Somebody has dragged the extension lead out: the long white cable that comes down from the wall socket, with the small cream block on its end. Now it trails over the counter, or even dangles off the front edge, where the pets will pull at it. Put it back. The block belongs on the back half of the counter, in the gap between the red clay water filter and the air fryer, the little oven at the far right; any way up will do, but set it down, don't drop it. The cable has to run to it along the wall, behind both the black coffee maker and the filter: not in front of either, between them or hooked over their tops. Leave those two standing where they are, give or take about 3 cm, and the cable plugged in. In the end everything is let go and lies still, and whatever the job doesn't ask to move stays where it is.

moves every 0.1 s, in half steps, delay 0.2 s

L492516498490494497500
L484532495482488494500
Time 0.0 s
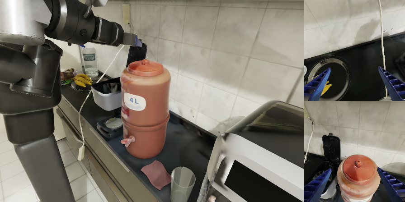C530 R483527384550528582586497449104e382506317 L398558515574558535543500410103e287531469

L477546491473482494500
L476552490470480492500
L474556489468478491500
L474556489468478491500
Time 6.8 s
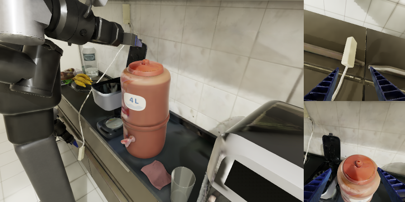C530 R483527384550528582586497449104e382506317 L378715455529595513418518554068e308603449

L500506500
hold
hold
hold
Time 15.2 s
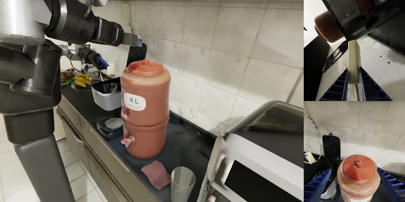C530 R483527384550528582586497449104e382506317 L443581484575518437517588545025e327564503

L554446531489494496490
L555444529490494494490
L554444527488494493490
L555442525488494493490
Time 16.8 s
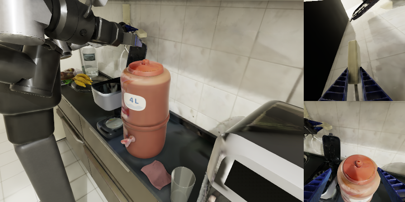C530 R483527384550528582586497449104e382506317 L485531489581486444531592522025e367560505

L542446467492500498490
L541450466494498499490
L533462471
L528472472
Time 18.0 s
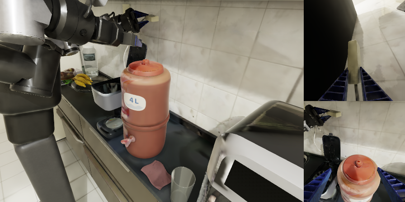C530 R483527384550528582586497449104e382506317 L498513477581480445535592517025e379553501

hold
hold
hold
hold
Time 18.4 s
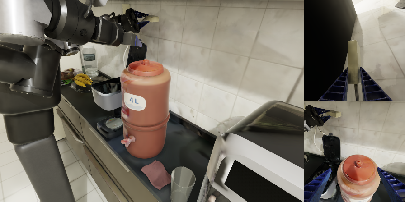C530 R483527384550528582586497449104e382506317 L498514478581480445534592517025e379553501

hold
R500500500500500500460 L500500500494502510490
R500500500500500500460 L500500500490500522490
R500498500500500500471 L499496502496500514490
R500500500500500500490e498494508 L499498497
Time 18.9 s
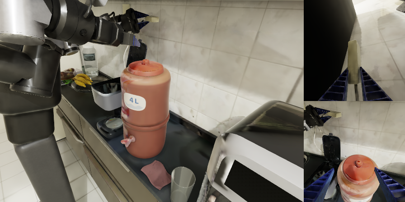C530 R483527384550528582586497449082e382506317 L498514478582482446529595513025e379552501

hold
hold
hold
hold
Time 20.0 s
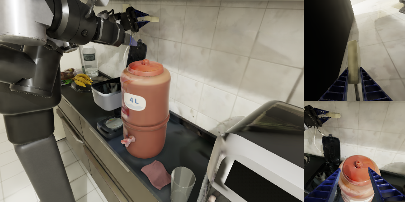C530 R484527385550526583586500448063e384506316 L498514478583485446525596513025e378549502

R551478511532508516500e562520446
R557478517536506521500e575524442
R562478524538504527500e591528442
R566478534540504530500e602532448
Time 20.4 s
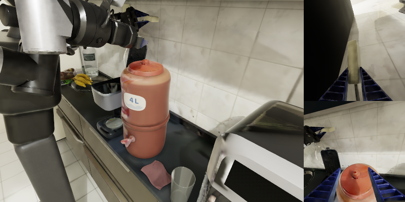C530 R493523386552515584582520446063e395509306 L498514478583485446525596513025e378549502

R569480545542504531500e611534456
R566484557542504536500e620536468
R561488570540500539500e628534482
R556488583537498540500e633532498
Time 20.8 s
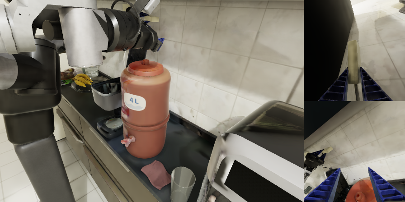C530 R507520394553502585571553454063e416515297 L498514478583485446525596513025e378549502

R547490594534498541500e633526514
R536490606531498539500e629520533
R522490614528496539500e624512549
R509490621525496537500e613504563
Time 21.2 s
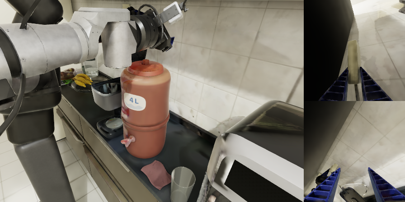C530 R518518412553496585550582472063e443521297 L498514478583485446525596513025e378549502

R496490623518496536500e604496576
R483488622516496532500e590490584
R472486616514498527500e576484588
R464488606512498523500e559478590
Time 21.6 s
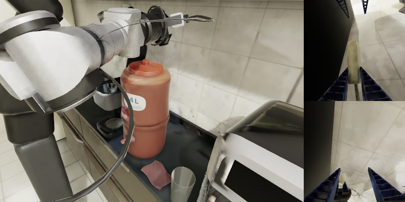C530 R520517437552497585525596488063e465522310 L498514478583485446525596513025e378549502

R458488596510498519500e547476587
R457488586509500517500e534476585
R457488574506500513500e523476576
R460490560506500510500e515476566
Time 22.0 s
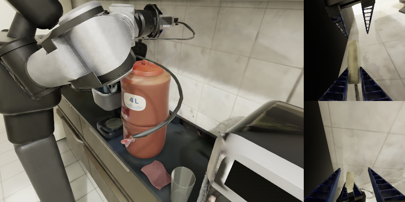C530 R512516458552499585508600496063e477518328 L498514478583485446525596513025e378549502

R468490546504502509500e508480553
R476492533e505486540
R484492519503500502500e501492522
R493492508e499496509
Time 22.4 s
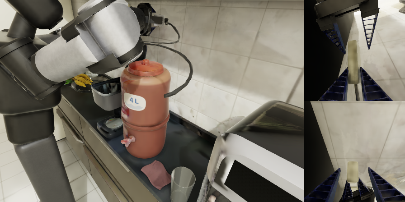C530 R505515469553501585501600499063e480514340 L498514478583485446525596513025e378549502

hold
hold
hold
hold
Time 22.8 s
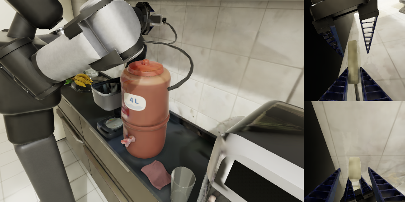C530 R503514471552500585500600500063e481513342 L498514478583485446525596513025e378549502

R502500501500500500460
R502500501500500500460
R500500500500500500460
R500500500500500500469
R500498500500500500479
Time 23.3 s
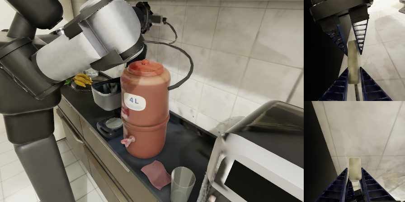C530 R504514471553500585500600500027e481513342 L498514478583485446526596513025e378549502

R498500499500500500479
R498500499500500500479
R500500500
R499500502
R499500502
R500500500
R500498500 L497500501500498500528
R500498500 L497500501500498500528
R500498500 L497500501500500500523
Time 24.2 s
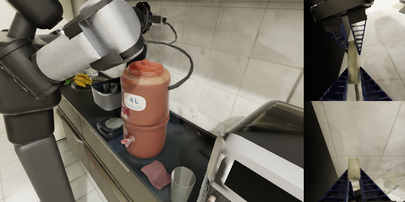C530 R504514471553500585500600500022e481513342 L498514477583485446526596513027e378549502

L499502502499500502505
hold
hold
hold
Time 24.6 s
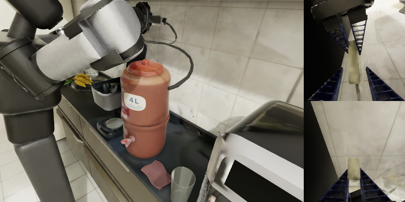C530 R504514471553500585500600500022e481513342 L498514478583485446525596513051e377549502

L485498510e487504506
L443496530497500498500e449512521
L399494546e405516533
L377500540e384512532
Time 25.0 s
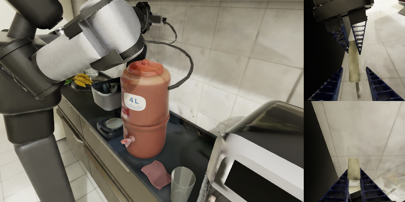C530 R504514471553500585500600500022e481513342 L495513479583485446525596512051e374549503

L387504515502502501500e391506520
L425508498503502502500e425500510
L468506495e468500503
L492502498
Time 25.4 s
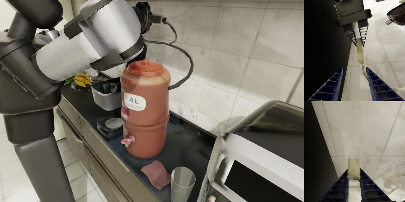C530 R504514471553500585500600500022e481513342 L474513486583484446526596512051e355551508

hold
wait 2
R507502492499502502490e499498495
R527508469497510510490e490492481
R553518436496522519490e481488461
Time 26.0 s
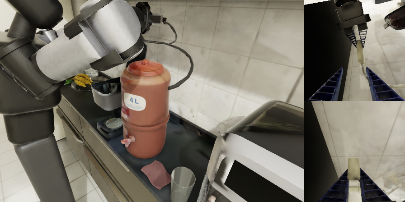C530 R504514471553500585500600500022e480513342 L471513485583485446525596512051e352551508

R569526408497530529490e474490446
R569538392500532537490e470496436
R559548386503530543490e472508433
R540560396505526547490e478520439
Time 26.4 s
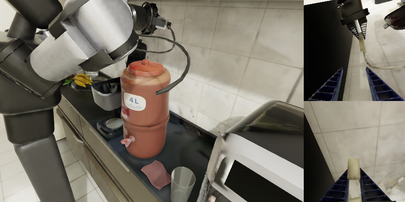C530 R515518456565512575483599499022e477511334 L471514485583485446525596512051e352551508

R521562415504522544490e485526450
R504556442504514537490e491524464
R497538468503506523490e494516478
R498518487501502510490e498506492
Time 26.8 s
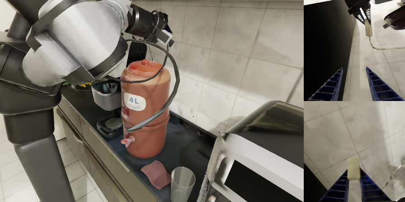C530 R522529437570531564453588508022e472514323 L471514485583485446525596512051e352551508

R499506497
hold
hold
R500504500
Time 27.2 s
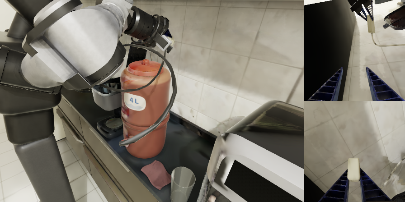C530 R522532434569536563447585510022e472516320 L471514485583485446525596512051e352551508

R500504500
R511504493499502502490e499504497
R543506470503510506490e500516488
R587514435510520515490e499534474
R623532400514528524490e498552467
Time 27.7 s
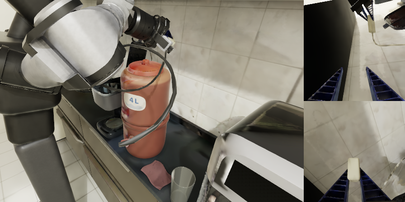C530 R524533433569537562447584510022e472518319 L471514485583485446525596512051e352551508

R643560373515534534490e500570463
R647600359518536541490e502586469
R633642358521534547490e503600474
R610688367521530551490e504608486
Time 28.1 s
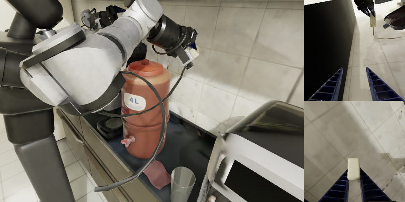C530 R549542412573545552436571529022e472529313 L471514485583485446525596512051e352551508

R579722391520526553490e504612500
R542746423519520555490e505612515
R505750459516512553490e506608526
R478740490512506546490e504598537
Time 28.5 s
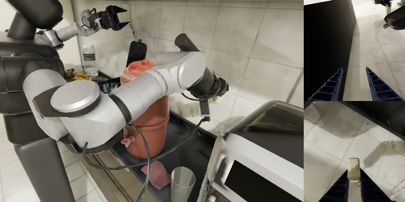C530 R568582387563563546423539551022e472551311 L471514485583485446525596512051e352551508

R460712514511502541490e504584541
R451674525506500534490e502568540
R456626528505498524490e502548533
R470572520504498514490e500528521
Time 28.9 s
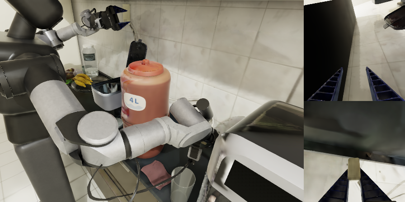C530 R563628385542576549418509556022e473570318 L471514485583485446525596512051e352551508

R489526507e500510507
R499502502
hold
hold
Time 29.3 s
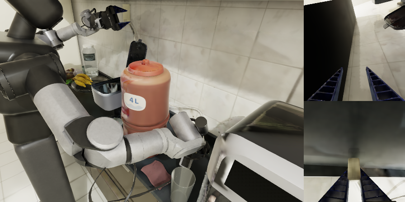C530 R558641389535579551417501555022e473575322 L471514485583485446525596512051e352551508

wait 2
R499504502
R499506502
R499510502
R500510500
R500508500
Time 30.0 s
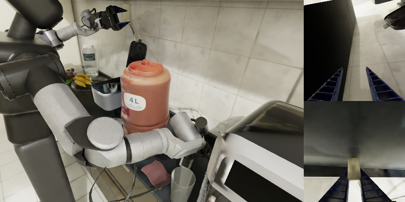C530 R558642389535579551417501555022e473576322 L471514485583485446525596512051e352551508

R500506500
R499508502
R499510502
R500510500
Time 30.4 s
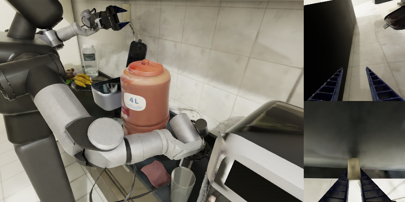C530 R558643389535579551417501555022e473576323 L471514485583485446525596512051e352551508

R500508500
R500504500500500500540
R500502500500500500540
R500500500500500500540
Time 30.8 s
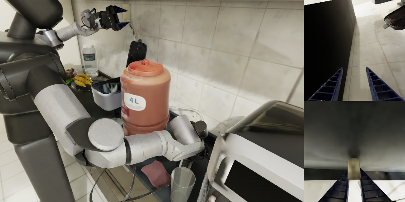C530 R558644389535579551417501555025e473577323 L471514485583485446525596512051e352551508

R498502499500500500525
R498502499500500500511
hold
hold
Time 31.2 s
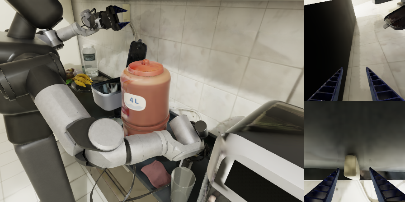C530 R558644389535579551416501555069e473577323 L471514485583485446525596512051e352551508

hold
R501474503e503490495
R501408505500494500500e509464484
R499336506495488497500e515434474
R488300505490488494500e514418471
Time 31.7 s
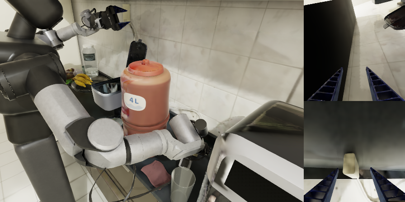C530 R558640389534579551416500554072e473575322 L471514485583485446525596512051e352551508

R474322501486490492500e510424476
R476384498488492493500e505448484
R488454497493496496500e501478494
R498492499
